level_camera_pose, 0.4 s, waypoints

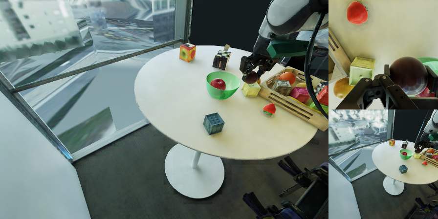R 346 368 538, -2 100 2, -98 -2 -18, 51. Camera 511, 0 71 70, 100 1 0
R587592384498600502402498482051

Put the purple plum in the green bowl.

R573594393500600500417500444010
